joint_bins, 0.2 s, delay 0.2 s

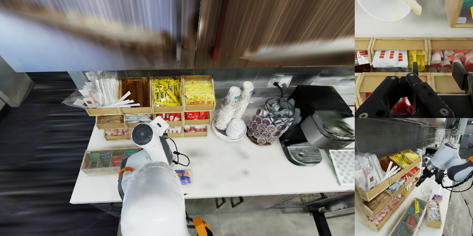R joints 31 2 -22 -137 -20 168 25, 603 109 204, 49 0 -87, -4 100 -2, 52. Camera 160 -2 943, 61 0 -79, 1 -100 1

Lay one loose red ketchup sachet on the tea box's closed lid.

92 133 159 130 130 141 119 150
